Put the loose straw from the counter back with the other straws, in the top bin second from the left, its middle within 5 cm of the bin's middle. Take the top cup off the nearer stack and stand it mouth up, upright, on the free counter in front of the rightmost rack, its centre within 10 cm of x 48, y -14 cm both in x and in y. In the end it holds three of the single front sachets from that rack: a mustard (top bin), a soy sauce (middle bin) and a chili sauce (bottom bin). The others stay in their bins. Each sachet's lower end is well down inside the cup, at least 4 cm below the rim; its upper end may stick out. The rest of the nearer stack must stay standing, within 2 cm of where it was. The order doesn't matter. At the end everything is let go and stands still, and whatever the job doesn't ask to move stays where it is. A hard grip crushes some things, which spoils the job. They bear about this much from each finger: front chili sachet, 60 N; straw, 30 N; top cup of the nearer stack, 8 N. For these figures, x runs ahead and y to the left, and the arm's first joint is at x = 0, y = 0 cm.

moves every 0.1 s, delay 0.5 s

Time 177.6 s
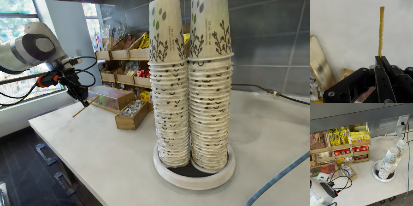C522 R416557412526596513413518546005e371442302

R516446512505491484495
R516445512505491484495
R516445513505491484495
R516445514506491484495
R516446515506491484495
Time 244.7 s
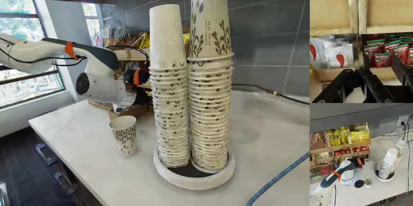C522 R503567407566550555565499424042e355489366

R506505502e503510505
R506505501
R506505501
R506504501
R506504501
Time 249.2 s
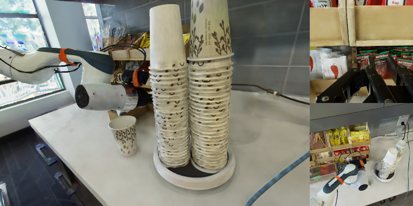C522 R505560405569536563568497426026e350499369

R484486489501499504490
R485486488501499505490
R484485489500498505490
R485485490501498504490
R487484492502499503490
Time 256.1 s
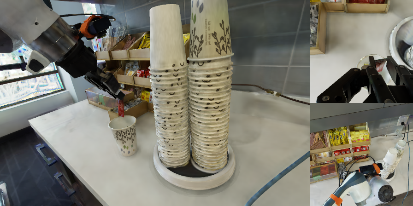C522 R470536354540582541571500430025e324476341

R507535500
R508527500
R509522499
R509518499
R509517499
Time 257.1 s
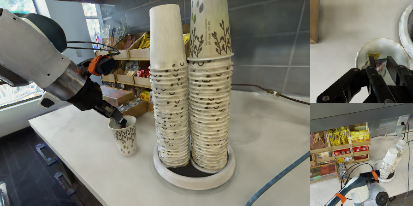C522 R468557354539583541571501430025e328475343

R508505500
R507504500
R505502501
R504500502
R502499503
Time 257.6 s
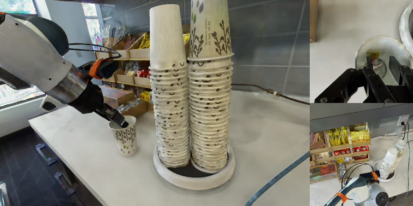C522 R468559354539583541571501430032e329475343

R501499502
hold
hold
R499490499
R499480499
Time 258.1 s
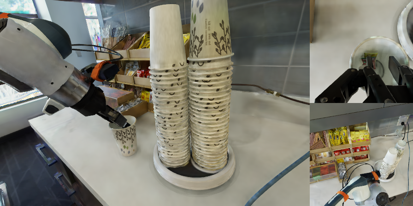C522 R470560353540582541571500430032e331473344

R500463500
R500450501
R507453512502499497519
R514462521503499495519
R518474525503498494515
R526480527504499493507
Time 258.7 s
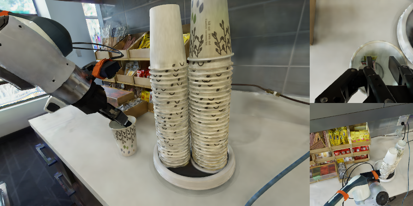C522 R472556354541582540571499430032e331473343

R533484528504499491500
R537487529504498491500
R529491523503498493500
R530490524503498493500
R531489526504498492500
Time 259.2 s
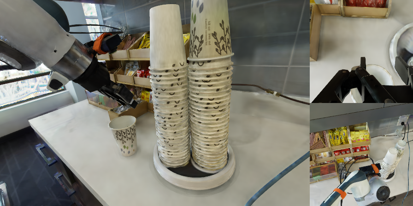C522 R477543359545578544573496431051e331472343

R534488530504498491500
R528490525503498493500
R529490525503498492500e524496508
R531488527503498492500
R532488529503498491500
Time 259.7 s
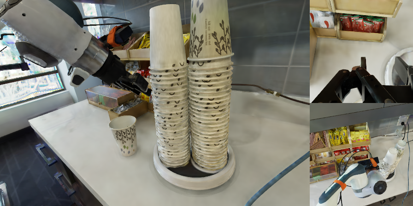C522 R489539369553570548573491432050e339472348

R533490529503498493500
R531493527502498494500
R525495522501498496500
R521497520
R517498518
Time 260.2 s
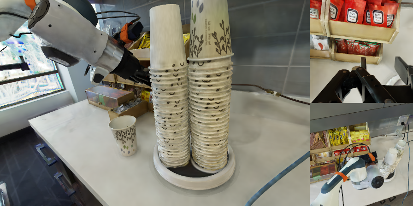C522 R502535379560561552573485433050e348472353

R514499516
R512499514
R510499512
R506500509
R505500508
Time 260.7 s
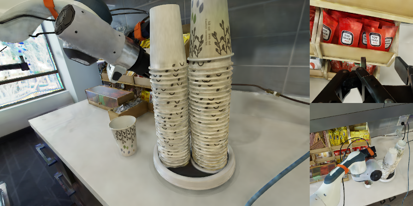C522 R511533386562556554573483434050e356473357

R505501509
R505501509
R506501510
R504501508
R502501506
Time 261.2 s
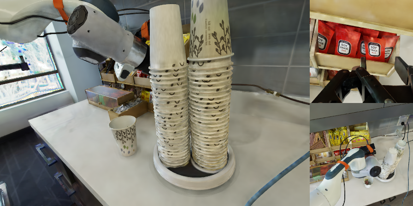C522 R515533389562556554573482434050e361474358

R500501504
R499501504
R499501503
R499501502
hold
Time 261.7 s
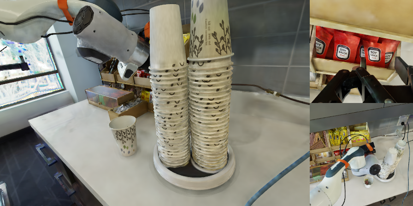C522 R518533391562556555574482435050e362475359

hold
hold
hold
hold
hold
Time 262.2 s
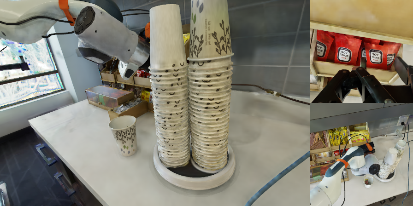C522 R518533393562556555573483434050e363475359

hold
hold
hold
hold
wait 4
R502501502
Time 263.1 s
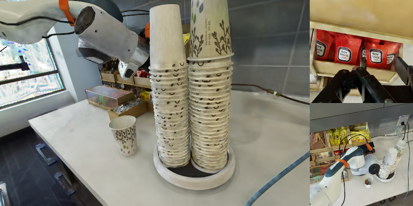C522 R517533392562556554573483434050e363475360

R506503504
R507504506
R509506506
R509506506
R509506506
R508504506
R508503506
R507502506
R507502505
R507503505
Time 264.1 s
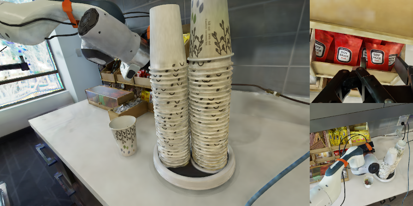C522 R519535394562557554574482435050e364476360

R507503505
R507502505
R506502505
R506501504
R505500504
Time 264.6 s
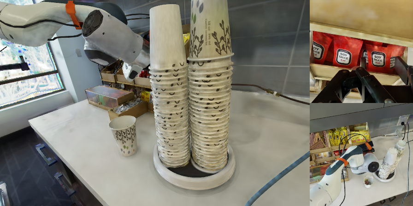C522 R520536395562557554574482435050e365477361

R505500504
R505500505
R505500505502501499482
R505500504502501499482
R505499503502501499484
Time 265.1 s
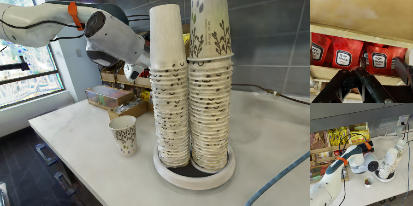C522 R521537396561558554574482435050e366478362

R504499503501500499490
R503499502501500499491
R503499502501500499491
R502500502
R502500501
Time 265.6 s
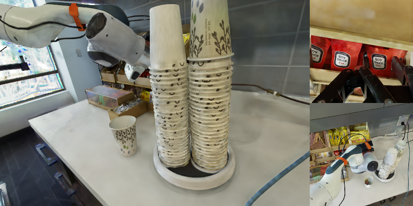C522 R521537397562557554573483434041e367478362

hold
hold
hold
hold
R499498499502499498490
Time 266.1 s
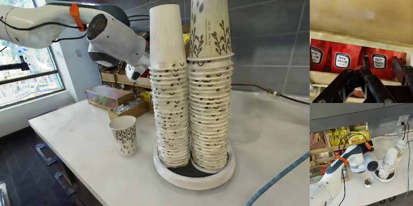C522 R522537397562556554573483434041e367479362

R498497498504499496490
R496496497506499494490
R494497495506498494490
R492497495506498493490
R489497496507497493490
R488496497507497493490
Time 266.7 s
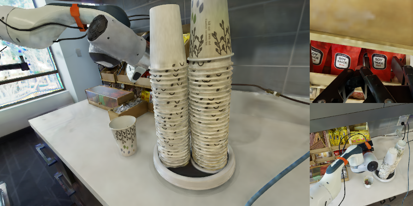C522 R523536398564554556573483434040e367479363

R487496496507496494490
R487494496507496494490
R487493496508496493490
R487491496508496493490
R486491495508497492490
